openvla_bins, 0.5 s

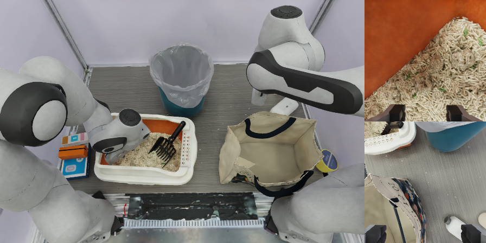R 253 -109 770, 4 52 86, 26 -83 49, 77. L -232 128 968, -23 50 83, 69 -52 50, 42. Camera 956, -3 -50 -86

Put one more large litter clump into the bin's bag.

128 128 128 128 128 128 254 128 128 128 128 128 128 136
